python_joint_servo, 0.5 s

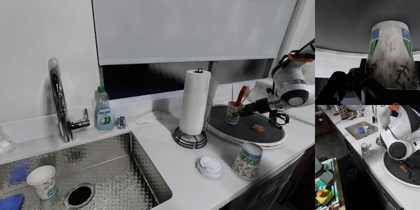R joints -12 29 -12 -113 98 135 -132, 683 -163 85, 71 41 -57, -50 87 0, 75. Camera 143 553 461, 83 -36 -42, -37 -93 5
arm.servo_j([-0.204, 0.510, -0.206, -1.969, 1.705, 2.353, -2.296])
arm.gripper.move(0.075)

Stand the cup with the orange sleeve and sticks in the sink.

arm.servo_j([-0.199, 0.358, -0.229, -2.071, 1.615, 2.351, -2.227])
